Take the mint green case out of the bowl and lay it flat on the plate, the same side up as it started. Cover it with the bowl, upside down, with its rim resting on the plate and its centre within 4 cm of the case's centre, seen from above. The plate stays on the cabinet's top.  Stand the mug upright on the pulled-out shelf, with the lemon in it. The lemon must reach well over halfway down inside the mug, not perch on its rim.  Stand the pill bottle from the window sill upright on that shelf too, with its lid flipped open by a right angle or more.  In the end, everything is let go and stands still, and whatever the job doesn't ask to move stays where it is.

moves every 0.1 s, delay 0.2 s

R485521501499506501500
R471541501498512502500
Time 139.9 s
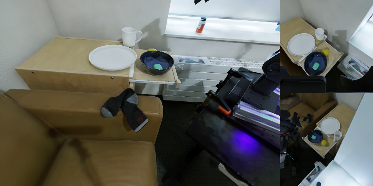C546 R560527398451567556575499566074

R463567498494518500500
R464584497490522497500
R470587499490526496500
R472582499492528496500
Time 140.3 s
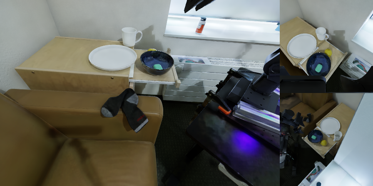C546 R551538396455568557579501561074

R472578499493528497500
R472578497494528497500
R475570498494525498500
R475559500496523499500
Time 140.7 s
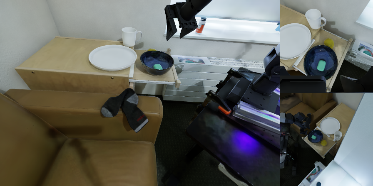C546 R541565393474578557590500543074

R478537503499519502500
R482524504501515503500
R491513503501510502500
R497509502501506501500
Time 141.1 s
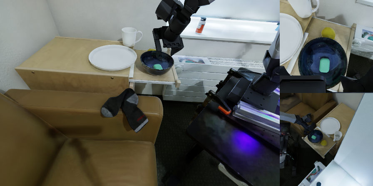C546 R535584392488582555597498525074

R501507502501504499500
R502508501
R503508500
R503508500
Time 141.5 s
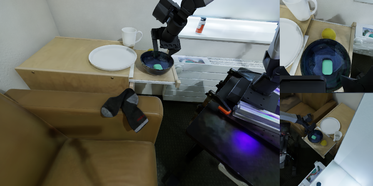C546 R532584393488581557598501519074

R503507499
R502505499
R501502499
hold
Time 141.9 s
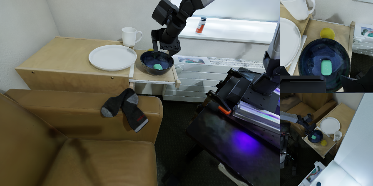C546 R533586393490581557598499518074

hold
hold
R496515506500499502490
R491529514501499503490
R492540516501499502492
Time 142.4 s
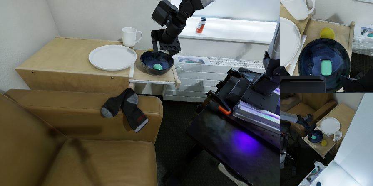C546 R533586393490581558598499518071

R497543515
R500535513499499501500
R501528511499499501500
R501520507
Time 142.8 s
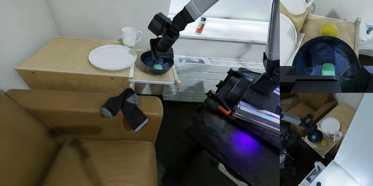C546 R531598396491581558598499518058

R501515503
R501509501
R501505500
R504505499
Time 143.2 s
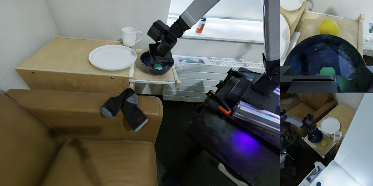C546 R531604398491581559599499517060

R505506498498498499500
R506506498497498498500
R506506498497498498500
R506506498498499499500
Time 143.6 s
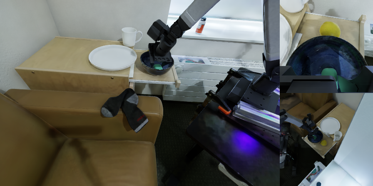C546 R530604399490580559598500518060

R505505498498499499460
R503503498499500499460
R499500500500500500460
R500499500500500500460
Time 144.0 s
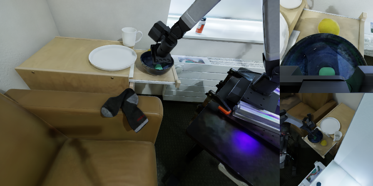C546 R532605398490581557598499519044

R500499500500500500460
R500500500500500500460
R500479500
R500458500
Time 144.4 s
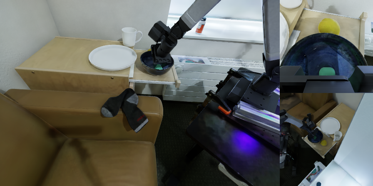C546 R532605398490581557598499519041

R498440500
R492424503502498502490
R475426509504493505490
R466437509504488506490
R456461507503481503490
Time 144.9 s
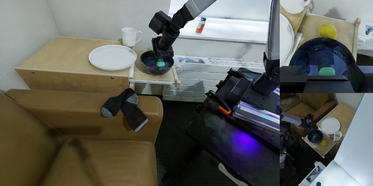C546 R531594398491582556598498520041

R449478505503475501490
R441491505503470500490
R436502503503467499490
R432503503503465500490
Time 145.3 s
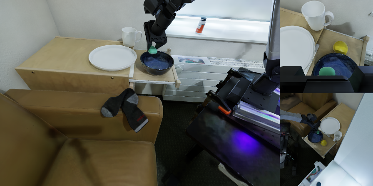C546 R518581403477579557594502535041

R428497505504465502490
R426491507505465504490
R427489506505465504490
R433495503505466502490
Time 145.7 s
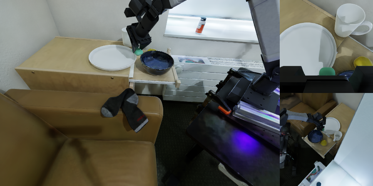C546 R498586406461579548578501563041

R440502500504468500490
R458516497502476499490
R473527494501483498490
R492531490499490495490
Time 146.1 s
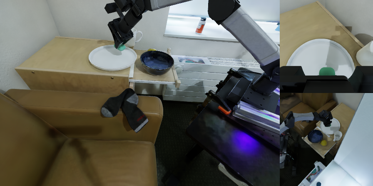C546 R474584412442572539556500583041

R498528491498494495490
R500516491499497497490
R498504494
R497498495
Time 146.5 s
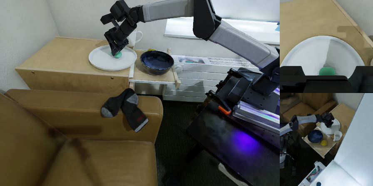C546 R471595411442575532547499588041

R498498494
R498498494
R499498494
R499498494
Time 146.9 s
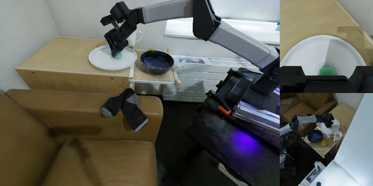C546 R471596411441574532546499589041

R499498494
R499498494
R499498494
R499498494
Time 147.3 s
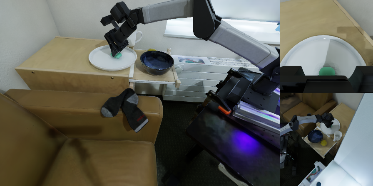C546 R471596411441574532546499589041

R499498494
R499498495
R500498496
R501498499
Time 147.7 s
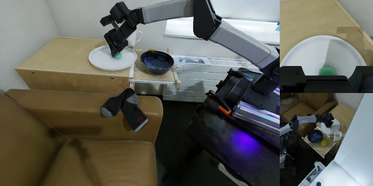C546 R471596410441574532546498589041

R502498501
R502498502
R502498502
R502498502
R502498502
R502498502
R501498502
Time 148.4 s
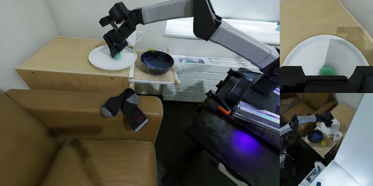C546 R470596409441574531545498589041

R500498502
R500498502
R500498501
R499498501
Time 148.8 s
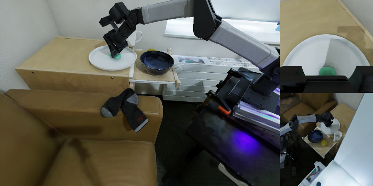C546 R470596408441575530545499589041

R499498501
R499498501500500500519
R499498501500500500519
R498498502501500500519
R496499503
R496501503
R498505503
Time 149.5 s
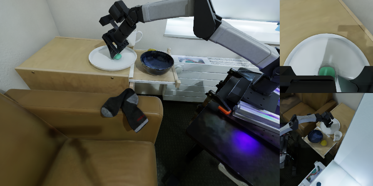C546 R471595408442576530545499590061

R498505503
R498505503
R504484499501500502500
R511464495
R529454495498501501500
R536436501497502504500
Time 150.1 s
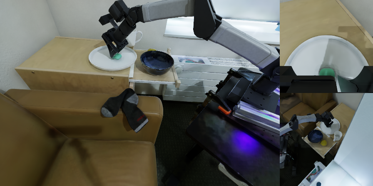C546 R472596407442576529545499590060

R552439511494505506500
R565453520491507506500
R577473522487508503506
R582488519484507501506
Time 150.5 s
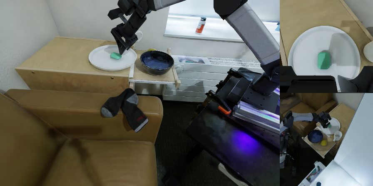C546 R487586405446580526547503588060

R581494512483506501507
R579491506483505501500
R577486504484503502507
R577483504484503502506
